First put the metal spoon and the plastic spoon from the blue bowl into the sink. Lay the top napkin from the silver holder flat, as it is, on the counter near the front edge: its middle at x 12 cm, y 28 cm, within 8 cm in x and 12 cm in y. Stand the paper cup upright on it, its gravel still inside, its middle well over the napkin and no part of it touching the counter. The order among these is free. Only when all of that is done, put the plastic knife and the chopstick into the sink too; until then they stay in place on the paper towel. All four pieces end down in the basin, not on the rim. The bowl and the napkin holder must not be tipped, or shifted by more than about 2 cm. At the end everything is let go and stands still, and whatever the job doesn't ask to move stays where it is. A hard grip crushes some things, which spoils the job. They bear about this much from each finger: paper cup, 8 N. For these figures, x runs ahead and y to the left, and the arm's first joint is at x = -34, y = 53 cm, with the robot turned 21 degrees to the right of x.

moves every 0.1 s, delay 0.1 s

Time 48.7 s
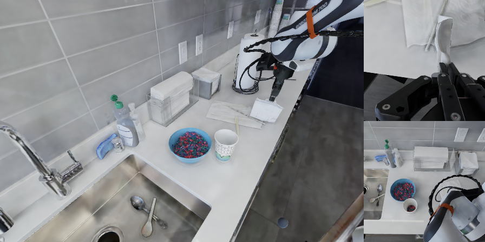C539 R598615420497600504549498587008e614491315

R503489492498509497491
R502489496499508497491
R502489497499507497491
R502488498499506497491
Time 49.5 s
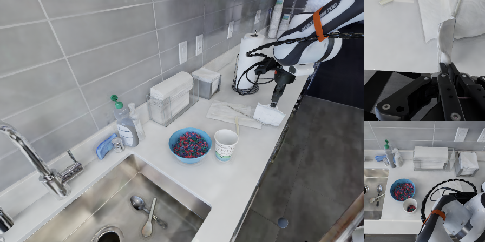C539 R596616411497600500557502582008e617489311

R504488505500505497491
R505487508501504497491
R505487511501504497491
R505487512501504497491
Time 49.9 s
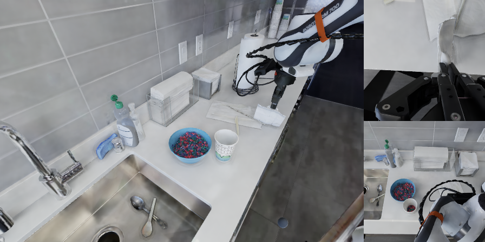C539 R596617409497600499558502581008e617489310

R505487512501504497491
R505487512501504497491
R504487512501503497491
R503490510
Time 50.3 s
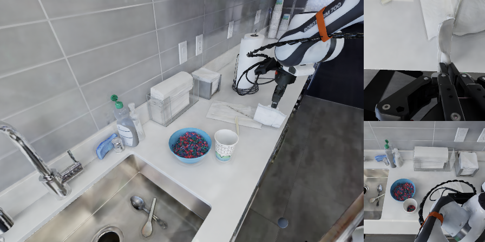C539 R596615409499600500560501580008e618488309

R501494507
R500499504
R500502502
R500503501
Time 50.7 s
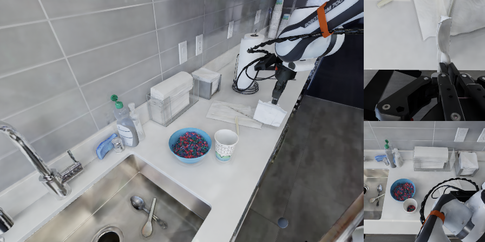C539 R597612411500600500561500579008e618488309

R501504501
R501504501
R501503501
R501503501
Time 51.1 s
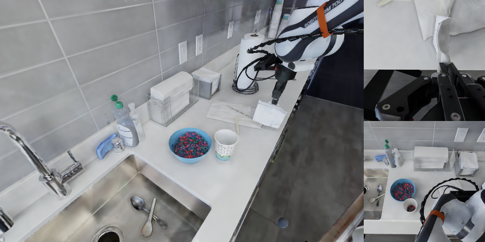C539 R597613411500600500561500579008e618488309

R500502502
R500501502
R500500502
hold
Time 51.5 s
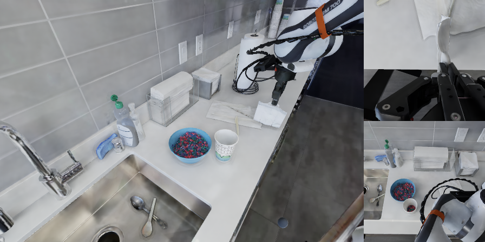C539 R597613411501600500561500579008e617489310

hold
hold
hold
hold
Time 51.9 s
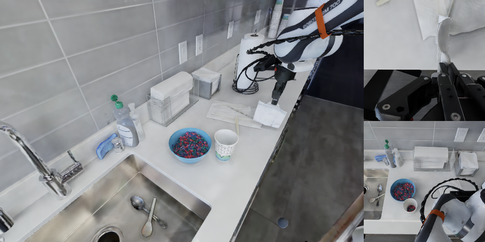C539 R597613412501600500561500579008e617489310

hold
hold
hold
hold
hold
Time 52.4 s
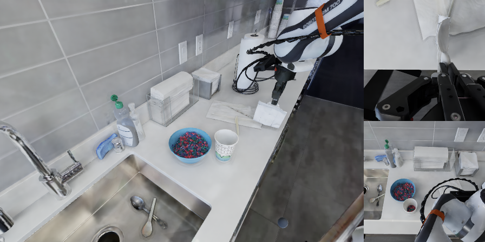C539 R597613412501600500561500579008e617489310

hold
R497501497
R495502494
R491504488
R486506481
R480508473
R476509467
R473508461
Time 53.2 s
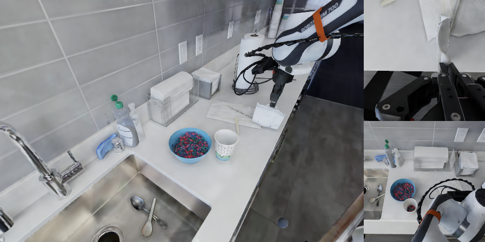C539 R594615409501600500560500580008e617489309

R471508456
R470508454
R470508453
R471508453
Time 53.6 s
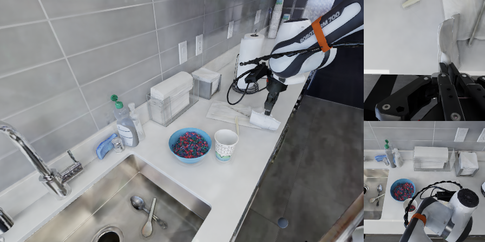C539 R586619400502600499560499580008e617488307

R472509453
R472510454
R473512455
R474515456
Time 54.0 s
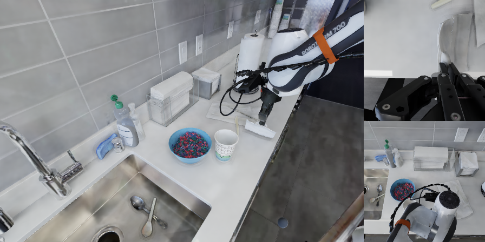C539 R577624389501600499560500580008e617487304

R475517458
R477521460
R478523463
R485519472
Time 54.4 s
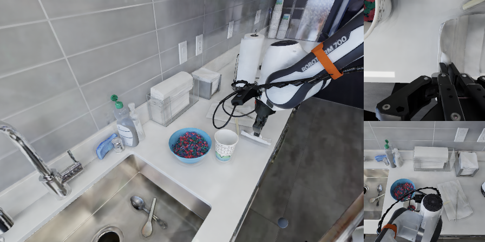C539 R570629378501600500560500580008e616487303

R487521477
R489521482
R489521483
R490520484
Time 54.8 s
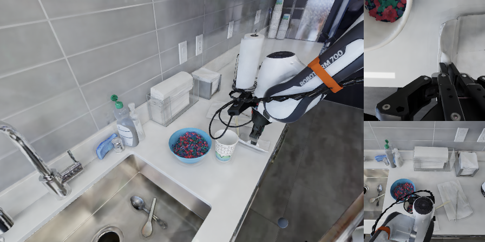C539 R567634373501600500559499581008e613487304

R491517485
R492515487
R493513489
R494512489
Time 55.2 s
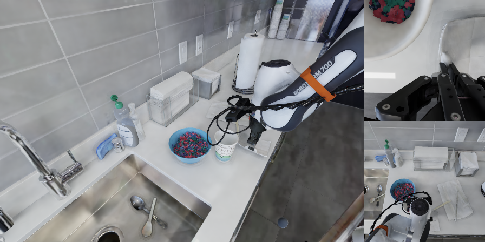C539 R565639370501600500559499581008e609489305

R495509490
R495509490
R495509490
R496508491
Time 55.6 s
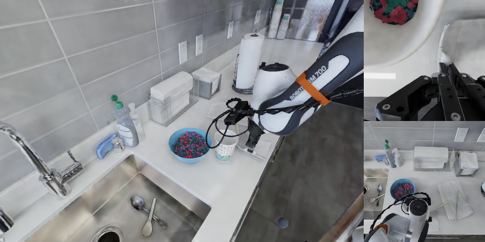C539 R564641369501600500560499580008e607490306

R497506491
R497504492
R497502492
R497502492
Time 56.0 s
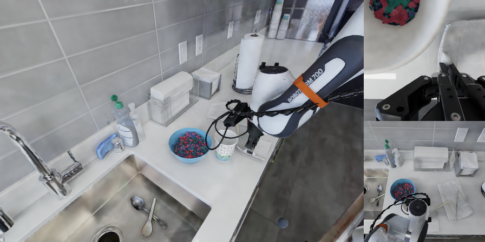C539 R564643369501600500560499580008e606490307

R497502492
R498501493
R499501495
R499500498e497500496
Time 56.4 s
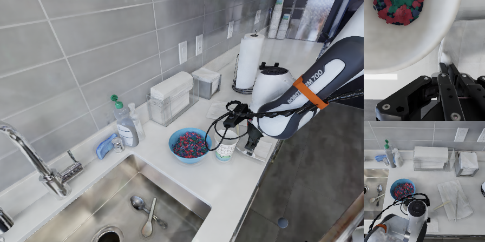C539 R563643368501600500561500580008e606490307

hold
hold
R502499502
R504499503
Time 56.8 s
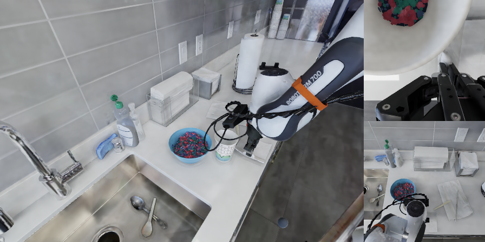C539 R562643367500600500562500579008e605490306

R504500502
R502500501
hold
hold
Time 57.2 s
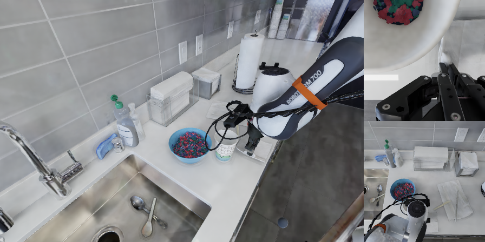C539 R563643367500600500562500579008e605490306

hold
hold
hold
hold
R500499500500500500540
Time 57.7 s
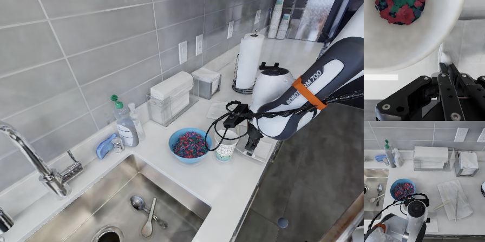C539 R563643367500600500561500579008e605490306

R500498500500500500540
R499495499500500500540
R499491498500500500540
R498477495500500500540
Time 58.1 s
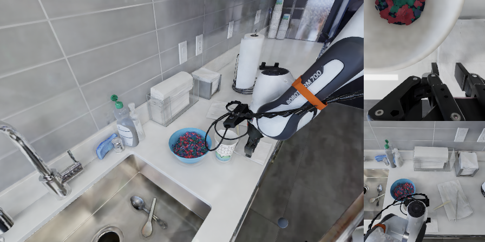C539 R563643367500600500561500579034e606490305

R497463492500500500540
R498456488501494497539
R500454485502488495529
R503459484505483492519
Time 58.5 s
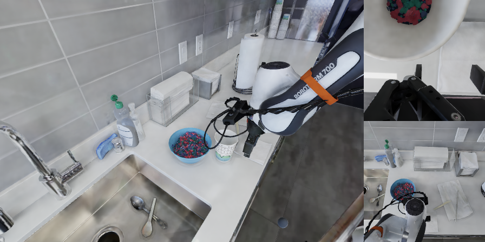C539 R561637366500600500557500582074e610488303

R506465485507480490509
R509471486508478488500
R510475487508478487500
R509477488508477488500
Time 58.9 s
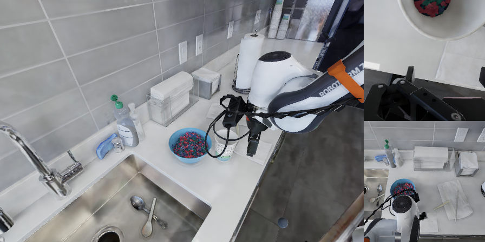C539 R560628362506600506537493593088e617485296

R508478490508477488500
R508479491508476488500
R507479491508475488500e508498468
R506480490508475488500e507499467
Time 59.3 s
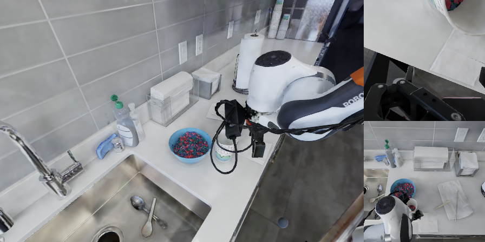C539 R559624358513598514513484598088e619484290

R506480491508475488500
R507481493509475487500
R507481495509475487500
R505482496509475487500
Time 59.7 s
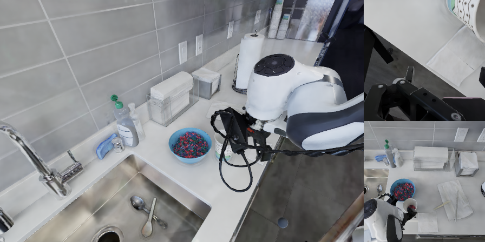C539 R558621354517596524486479597088e621484284

R503483496509475488500
R501484495509475488500
R500484494509474488500e507502473
R498485494510474488500e506502473
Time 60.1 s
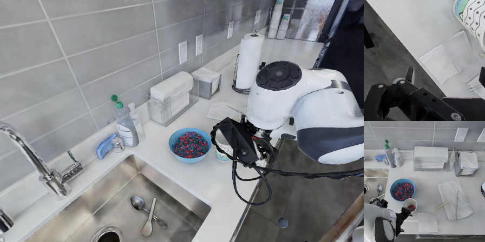C539 R557618352519592534460476589088e622484279

R497485495510474488500
R497487498510475488500
R496488499510475488500
R494490500510475489500
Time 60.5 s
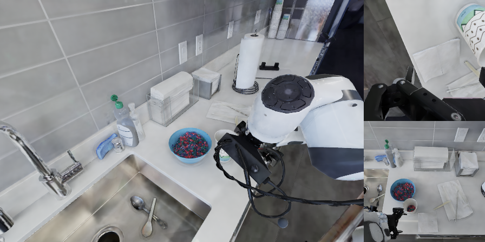C539 R554616349517588544437476574088e623485275

R491491500510474489500
R489494500509474489500
R486496499509473490500
R484498500509473491500
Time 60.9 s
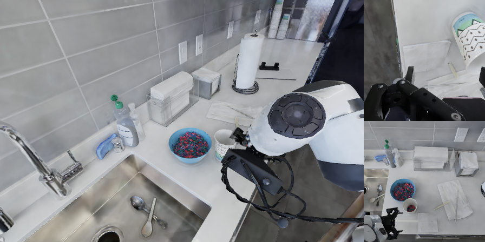C539 R551615348514583554418479554088e623485273

R483501500508473491500
R483504502507473491500
R483507504507473490500
R483511507506474490500
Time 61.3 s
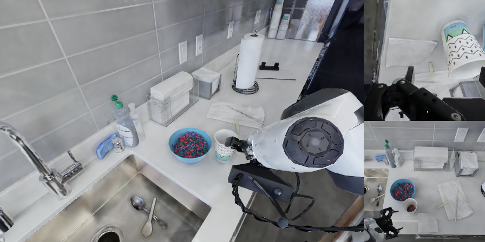C539 R547615347506577563406484529088e622485273

R483515508506474490500
R482518511505474490500
R482519512505475491500
R482515510503482495500
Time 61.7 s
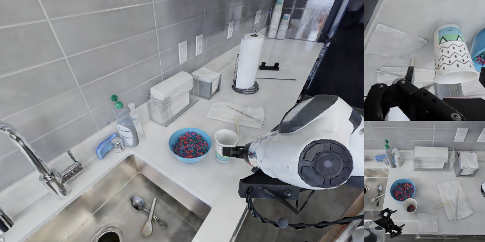C539 R545618349497572569400494502088e619485276

R483514509501488498500
R483512508500492500500
R484511508500494501500
R485510508500496501500
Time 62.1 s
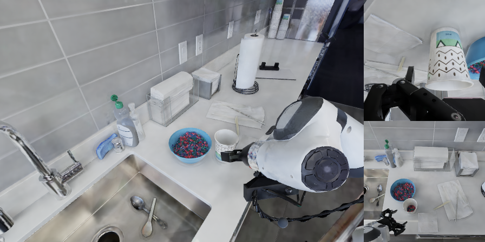C539 R543622352493571570401500489088e615485282

R486510508501496501500
R486509509501497501500
R487508510502497501500
R488506509502498502500
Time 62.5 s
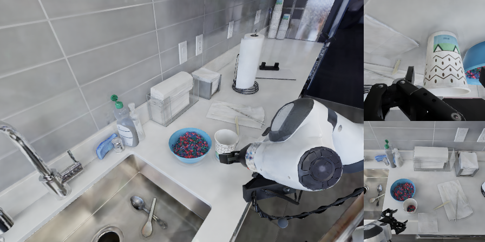C539 R542625353491572569401502485088e613485287

R489503508502499502500
R490501507502499502500
R491499506502499502500
R492498506502499503500
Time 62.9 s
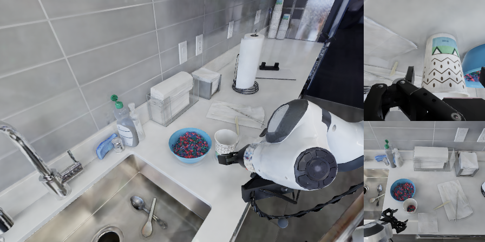C539 R541626353490572568401502484088e611486289

R492498506502500503500
R493499505
R495500503
R497501501
